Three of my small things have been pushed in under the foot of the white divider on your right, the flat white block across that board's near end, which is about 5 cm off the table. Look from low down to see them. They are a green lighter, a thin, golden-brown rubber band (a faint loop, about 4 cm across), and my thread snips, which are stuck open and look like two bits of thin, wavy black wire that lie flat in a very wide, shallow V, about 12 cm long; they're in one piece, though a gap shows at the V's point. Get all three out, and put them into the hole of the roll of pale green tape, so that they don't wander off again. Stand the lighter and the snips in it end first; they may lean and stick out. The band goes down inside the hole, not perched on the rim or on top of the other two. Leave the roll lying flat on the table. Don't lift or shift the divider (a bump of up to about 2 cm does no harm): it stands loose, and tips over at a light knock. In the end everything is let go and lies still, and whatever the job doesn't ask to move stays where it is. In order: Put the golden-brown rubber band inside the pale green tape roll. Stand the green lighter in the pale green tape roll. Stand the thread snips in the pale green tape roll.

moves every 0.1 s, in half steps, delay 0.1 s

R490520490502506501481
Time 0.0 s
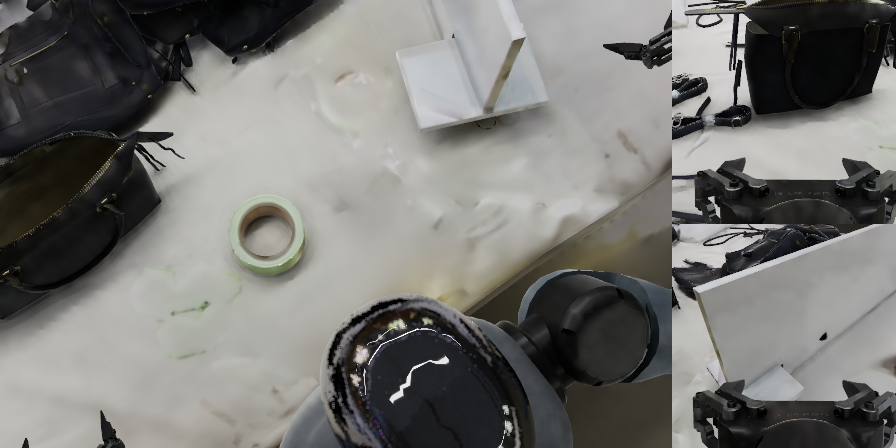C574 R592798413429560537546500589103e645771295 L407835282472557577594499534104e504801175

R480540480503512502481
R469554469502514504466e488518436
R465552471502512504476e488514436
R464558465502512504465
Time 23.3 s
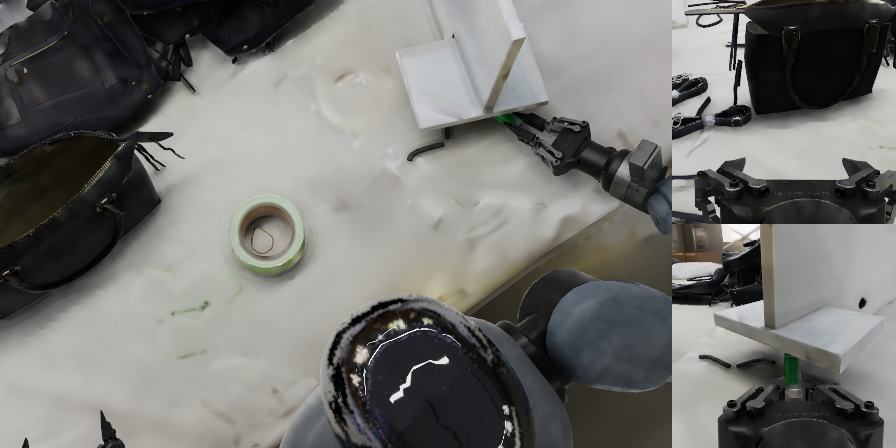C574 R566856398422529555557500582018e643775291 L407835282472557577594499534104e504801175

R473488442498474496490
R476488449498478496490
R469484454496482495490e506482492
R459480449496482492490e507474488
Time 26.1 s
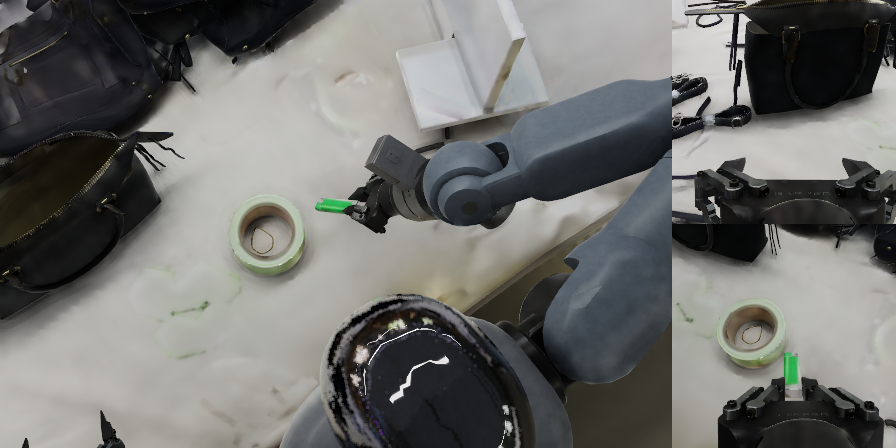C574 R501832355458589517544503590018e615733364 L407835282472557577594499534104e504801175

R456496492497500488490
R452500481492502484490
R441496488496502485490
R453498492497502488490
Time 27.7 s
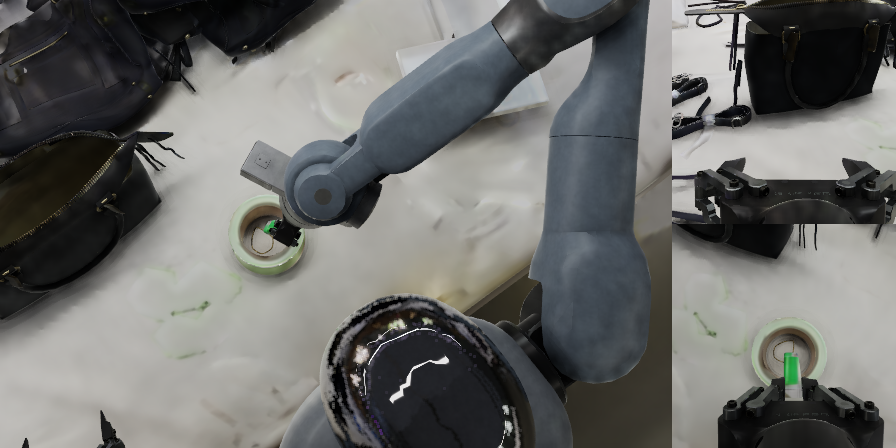C574 R481832348480597510546500589018e567718380 L407835282472557577594499534104e504801175

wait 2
R499522502
R499540502
R503546500
R501530498
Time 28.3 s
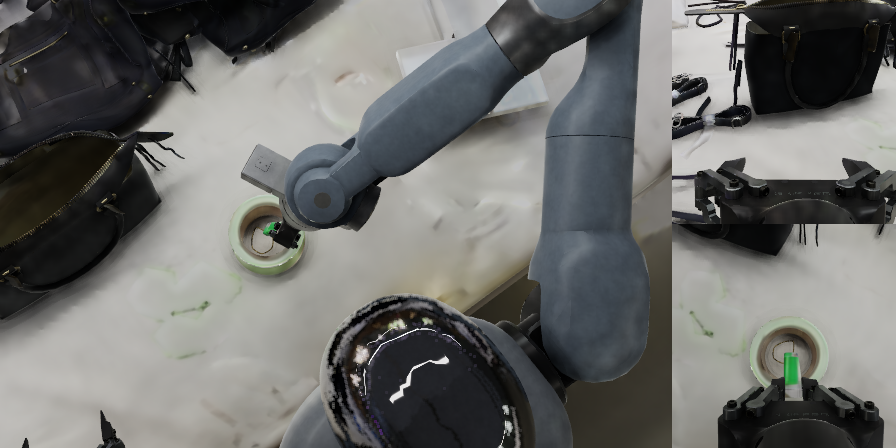C574 R481837348480597510546500589018e566721381 L407835282472557577594499534104e504801175

R500524500
R499522502e498526506
R502522501e501526506
R500518500
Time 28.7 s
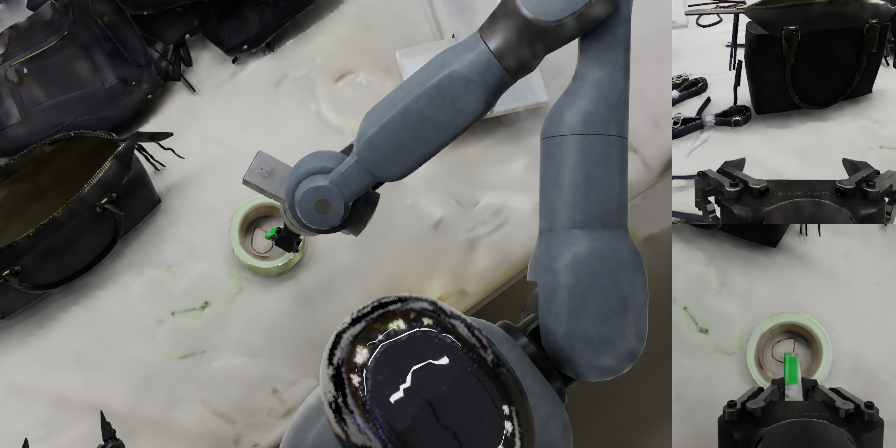C574 R481842348480597510546500589018e564725382 L407835282472557577594499534104e504801175

R499514502
R499514502
R500514500
R500514500
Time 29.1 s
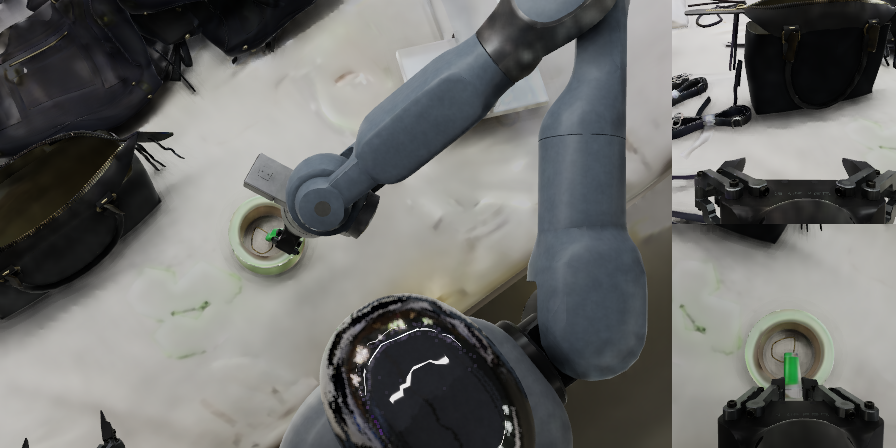C574 R481844348480597510546500589018e564727383 L407835282472557577594499534104e504801175

R500510500500502500514
R500506500500502500514
R500504500500500500512
hold
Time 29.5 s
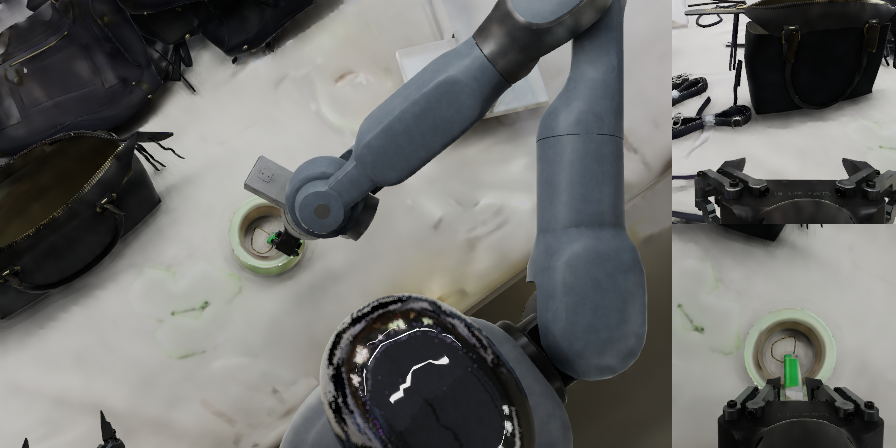C574 R481846348480597510546500589028e563728383 L407835282472557577594499534104e504801175

hold
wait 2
R507468498
R512438494
R528430509500512503500
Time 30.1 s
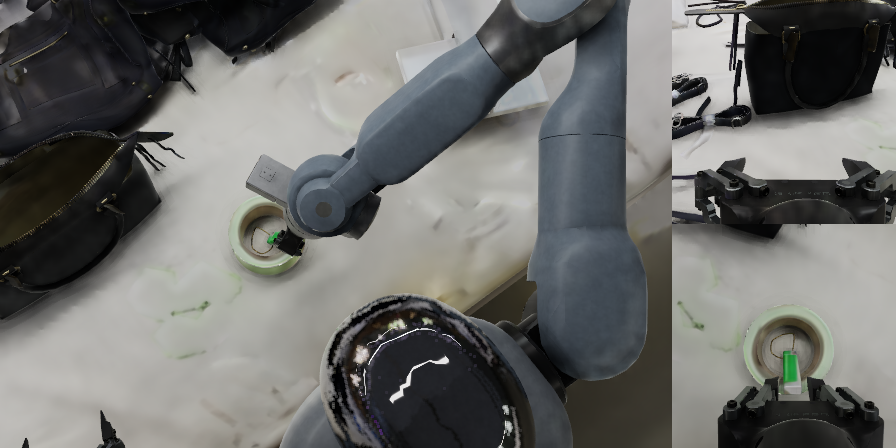C574 R483843348481598510547500588030e566727382 L407835282472557577594499534104e504801175

R546442522502522504500
R557476533503530502500e584518491
R558504536502534501500e578540494
R539514522499524502500
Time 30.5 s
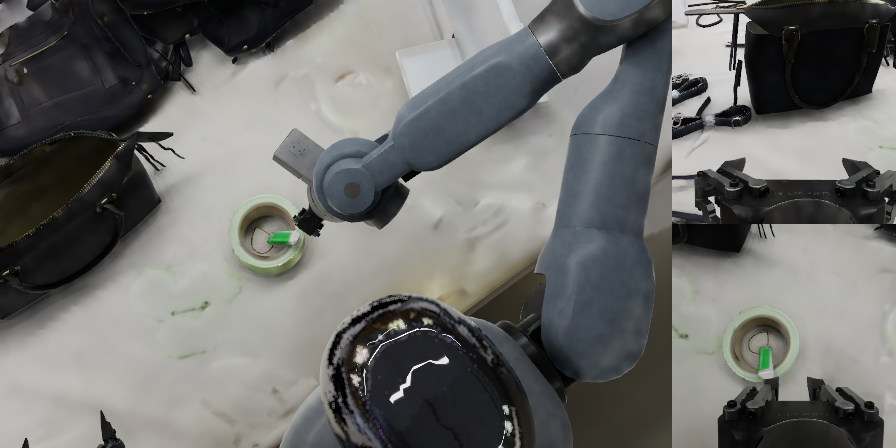C574 R492834354481597515561499579030e579724380 L407835282472557577594499534104e504801175

R535512524500524503500
R545516534503532502500
R552520534502538501500
R545518529502538501500e543534490
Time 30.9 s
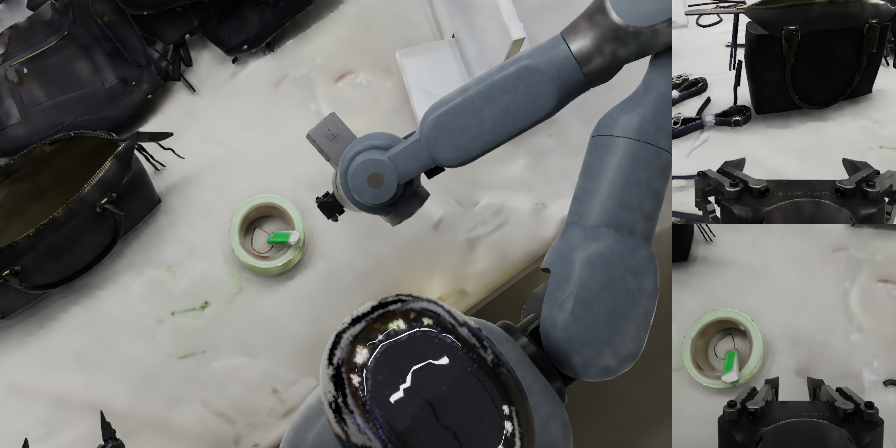C574 R500837361483596520577500564030e589730379 L407835282472557577594499534104e504801175

R542518527500538500500e536534492
R536516525500538500500
R533514525502538501500
R533514525502538501500
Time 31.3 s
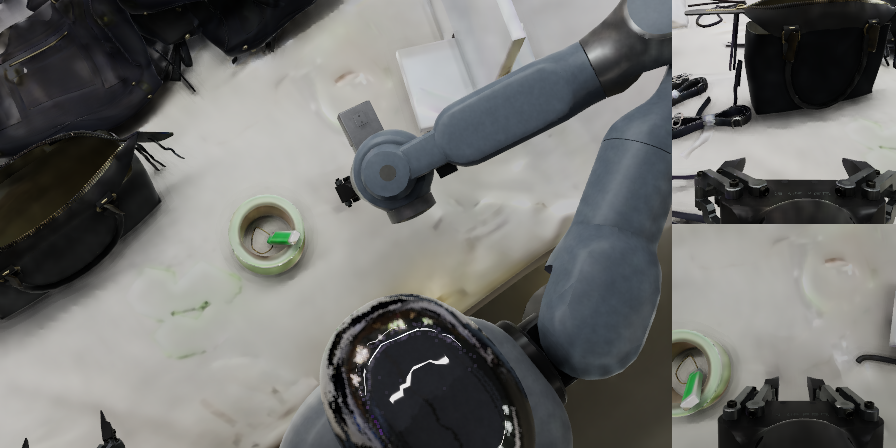C574 R508841367489596525591499541030e595735377 L407835282472557577594499534104e504801175

R533516523500538500500
R532518524500538500500
R530516523503538500500
R529514522503538500500
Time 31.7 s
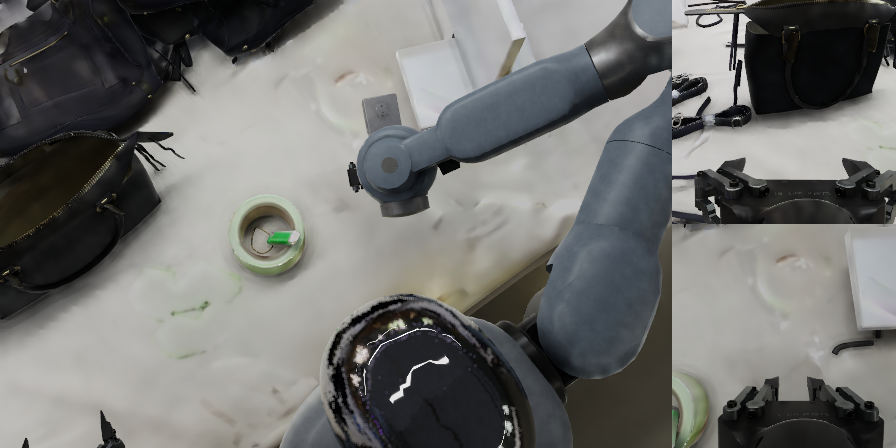C574 R515844372496596528599500514030e597737377 L407835282472557577594499534104e504801175

R527514518500538500500e508526499
R527514521500538500500e510530497
R527516521502540501500
R526514519502538501500
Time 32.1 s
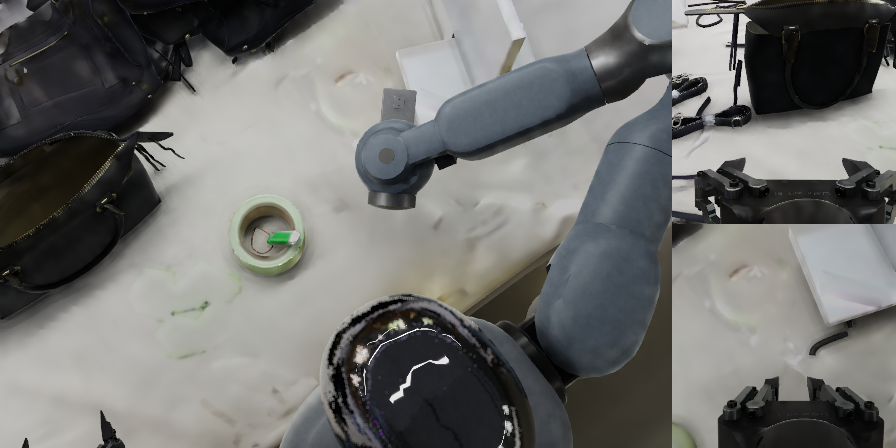C574 R521847376504595529599500487030e598741376 L407835282472557577594499534104e504801175

R516508512500522500500
R513506512500518500500
R514508511500522500500
R516508512500522500500e508524496
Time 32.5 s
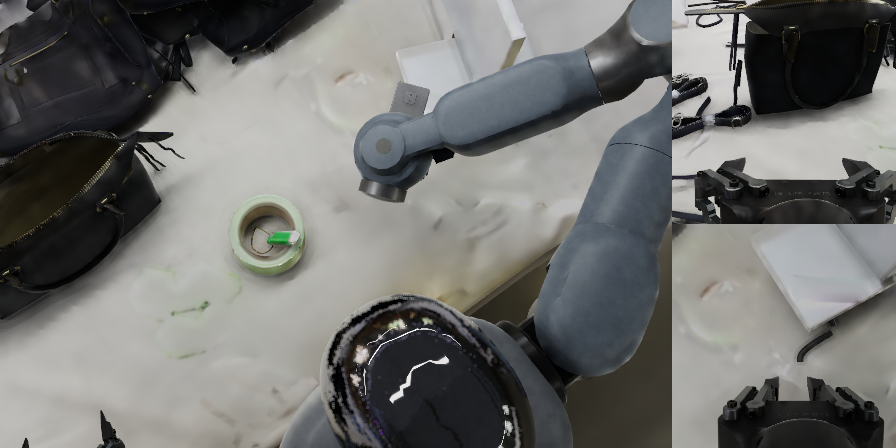C574 R524849379509595529595500469030e598743376 L407835282472557577594499534104e504801175

R510504510500516500500e508526496
R510504507502514501500
R507504508502514501500
R510504507500514500500
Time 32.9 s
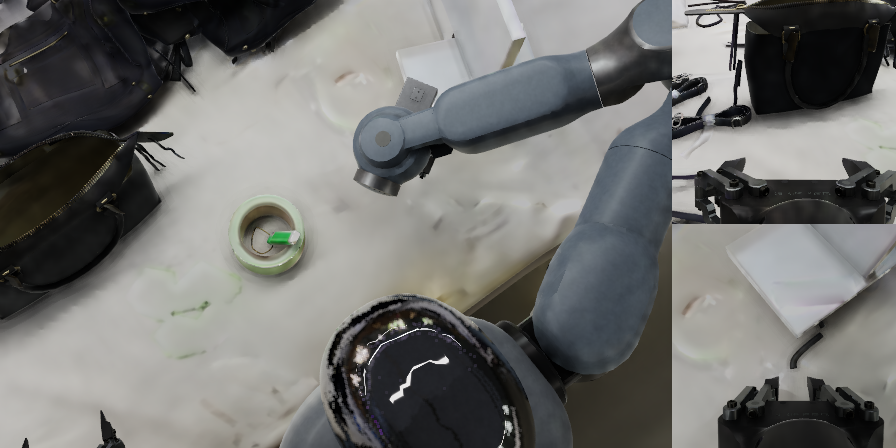C574 R527850380513595528591500458030e599746376 L407835282472557577594499534104e504801175

R508504509500514500500
R508504506500510500500
R503502502e504514498
Re504514498
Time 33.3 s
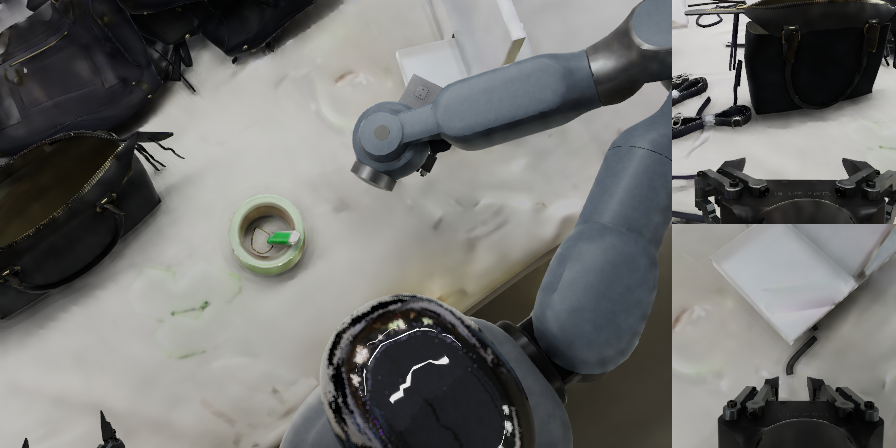C574 R528851382515595527587500451030e600747375 L407835282472557577594499534104e504801175

hold
hold
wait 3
R504520511500502500495
R506538519500504500495
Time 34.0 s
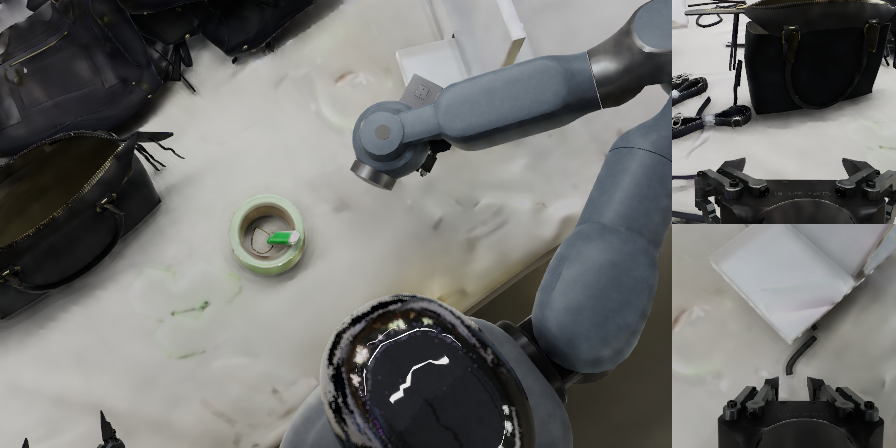C574 R528852382515595527587501451030e600748375 L407835282472557577594499534104e504801175

R511538516
R508532509
R506530505e504528495
R505526504e504530495
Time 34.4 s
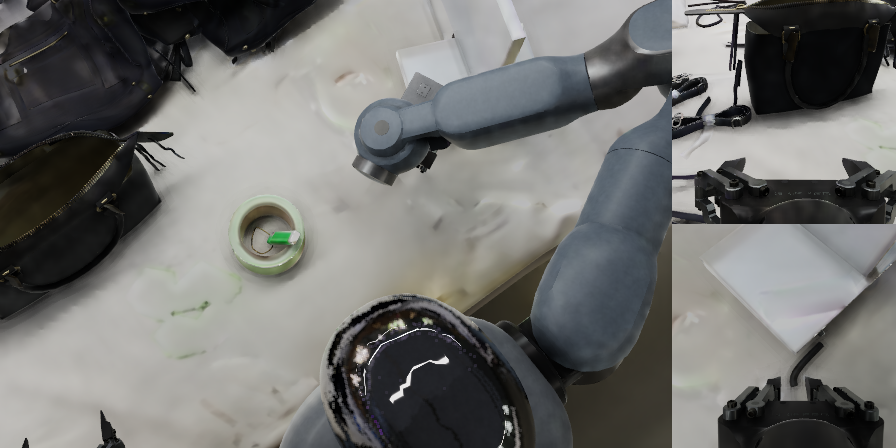C574 R529858385515595527586501450026e600751375 L407835282472557577594499534104e504801175

R504518501500502500484
R503508502500502500484
R500504500500500500478
R500502500500500500487
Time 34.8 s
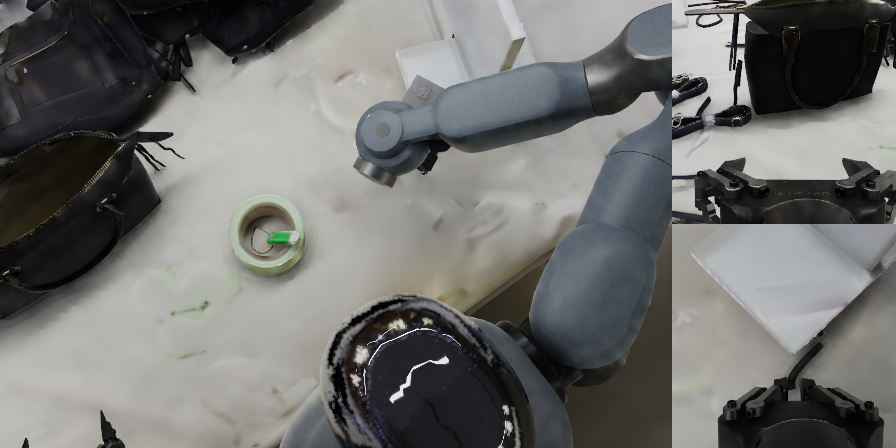C574 R530861386515595527586500449011e601754374 L407835282472557577594499534104e504801175

R500502497500500500491
R498500499500500500491
R498500499500500500491
R495486494
R491472488
R488476493
